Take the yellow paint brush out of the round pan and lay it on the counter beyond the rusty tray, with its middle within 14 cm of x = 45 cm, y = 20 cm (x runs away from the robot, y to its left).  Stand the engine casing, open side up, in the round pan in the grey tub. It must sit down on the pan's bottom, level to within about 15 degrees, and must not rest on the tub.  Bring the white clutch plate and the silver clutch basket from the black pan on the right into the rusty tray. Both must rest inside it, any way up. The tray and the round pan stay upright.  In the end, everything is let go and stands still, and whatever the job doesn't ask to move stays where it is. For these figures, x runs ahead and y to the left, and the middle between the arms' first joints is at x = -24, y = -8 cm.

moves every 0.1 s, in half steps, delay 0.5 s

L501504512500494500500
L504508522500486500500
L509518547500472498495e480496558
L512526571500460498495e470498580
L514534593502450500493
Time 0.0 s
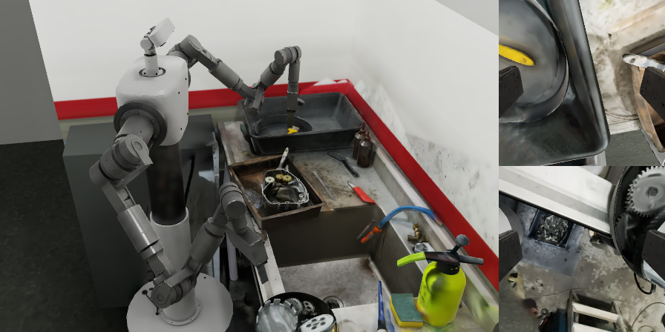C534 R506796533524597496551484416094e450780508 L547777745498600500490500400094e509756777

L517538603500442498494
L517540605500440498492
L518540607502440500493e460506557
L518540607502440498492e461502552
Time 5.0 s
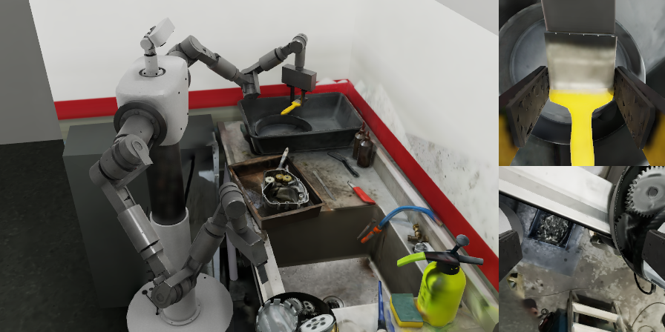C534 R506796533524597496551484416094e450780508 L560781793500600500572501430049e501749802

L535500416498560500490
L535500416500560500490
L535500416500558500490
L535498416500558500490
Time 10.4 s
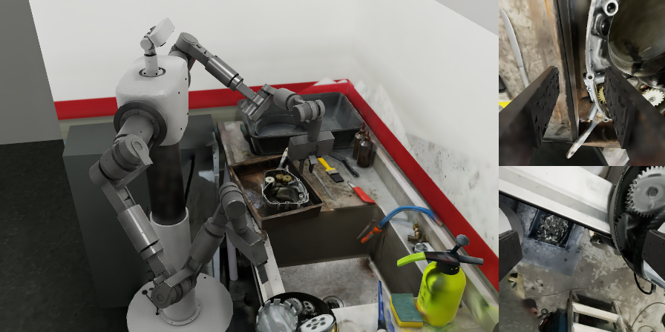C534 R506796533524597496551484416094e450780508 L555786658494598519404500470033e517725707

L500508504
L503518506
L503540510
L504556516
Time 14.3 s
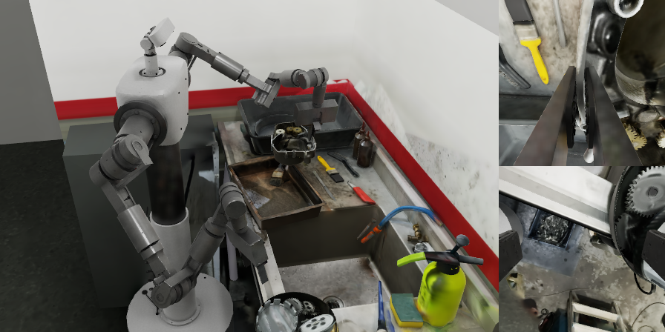C534 R506796533524597496551484416094e450780508 L566772708495598521402500479005e526728745

L484498632500504502496
L482498629500506500496
L480500629500506500496
L480502627500504500496
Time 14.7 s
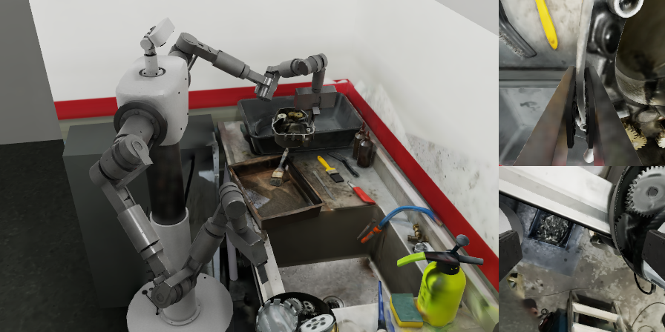C534 R506796533524597496551484416094e450780508 L567770736497598521401500484005e524730767

L481504625502504500496
L485524598502504502496
L486542576500504500496
L491562547
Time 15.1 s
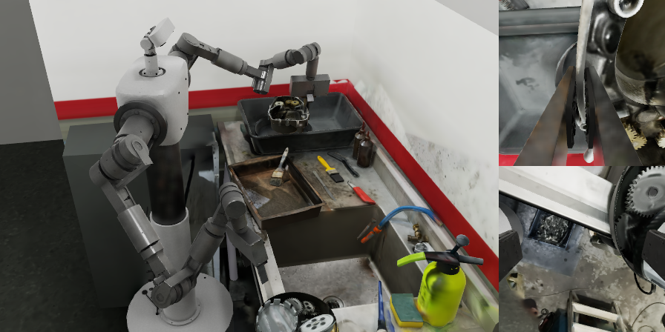C534 R506796533524597496551484416094e450780508 L564770763497598521401499489005e517731790

L493576529
L497560512
L498538504
L498518502
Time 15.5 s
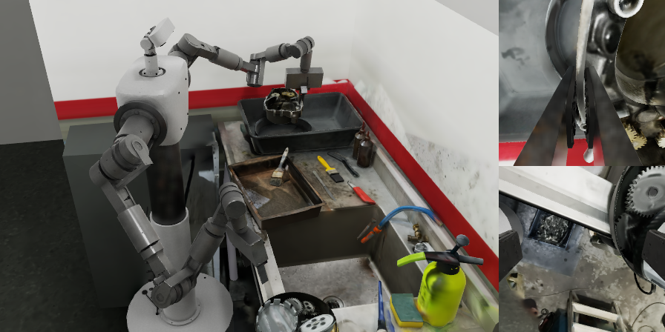C534 R506796533524597496551484416094e450780508 L560775784498598520400500493005e507733806

L498504500
hold
hold
L500508502
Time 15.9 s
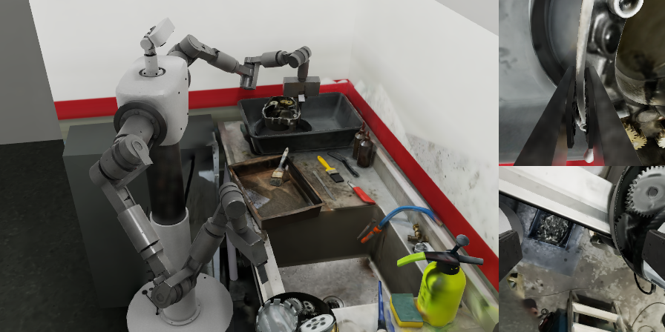C534 R506796533524597496551484416094e450780508 L560787787498598520400500494005e502738810

L500520502
L500544502
L500564502
L498562500
L498552500
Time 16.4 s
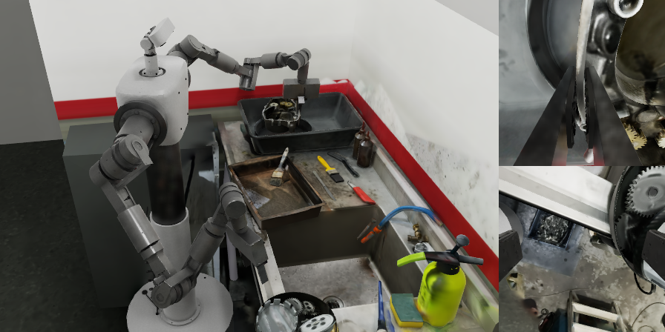C534 R506796533524597496551484416094e450780508 L560789788498598521400500493005e501740810

L500538502
L500528502
L500520500
L498518500
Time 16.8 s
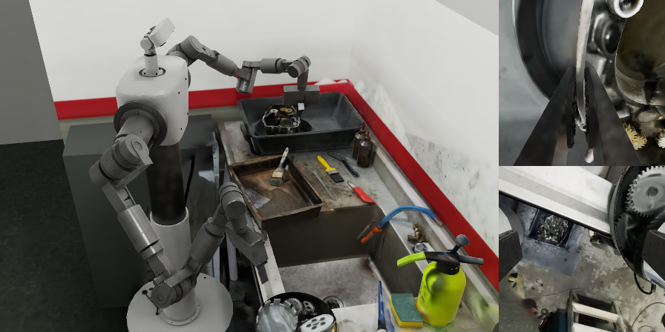C534 R506796533524597496551484416094e450780508 L560800788498598520400500493005e499744810

L498510500
hold
hold
hold
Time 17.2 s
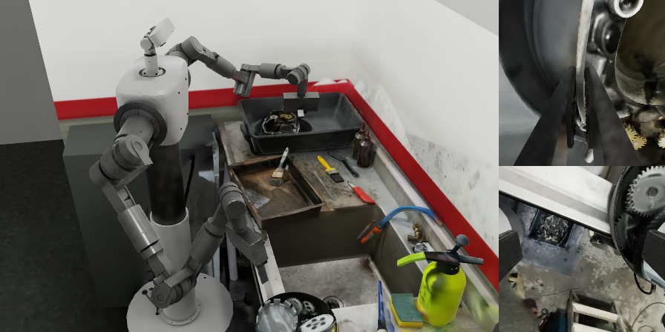C534 R506796533524597496551484416094e450780508 L560807788498598521400500494005e497747810

L500502500500498502527
L500502500500498502527
L500500498500500500512
hold
hold
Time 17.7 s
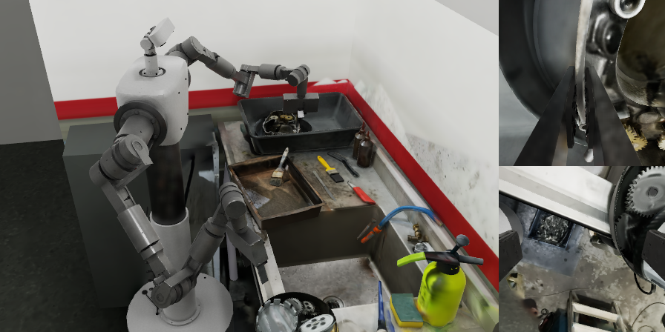C534 R506796533524597496551484416094e450780508 L560807788499598520400500494005e497747810

hold
L500488498
L499474494
L504444483
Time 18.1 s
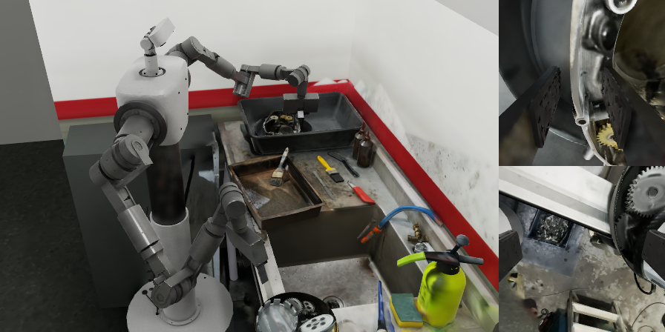C534 R506796533524597496551484416094e450780508 L560807788498598521400499493032e497747810

L507420475
L515412450500500500518
L520408429500500500518
L522416429500500500517
L521428435500500498513
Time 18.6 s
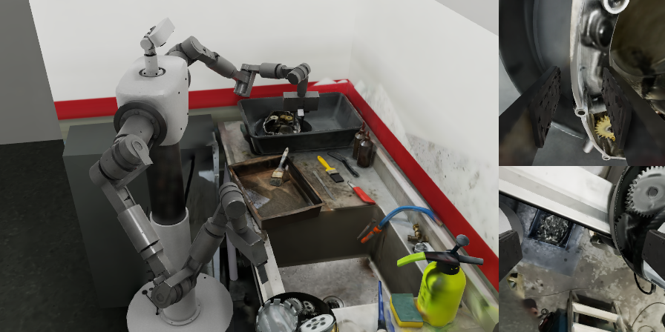C534 R506796533524597496551484416094e450780508 L560801787497598521400499493032e500744808

L515450454500502498508
L509470473
L505486487
L502496496
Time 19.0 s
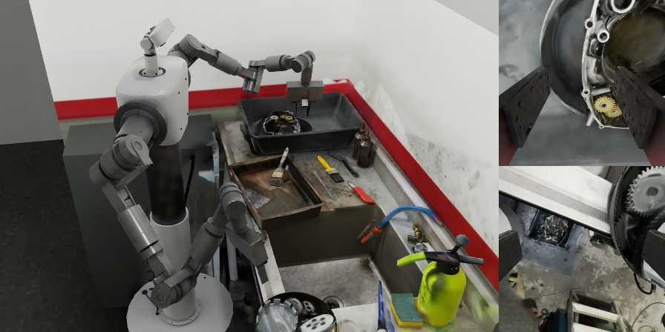C534 R506796533524597496551484416094e450780508 L564783775497598521400499493059e509738800

hold
hold
R500496486502494500495
R501492472504490500495
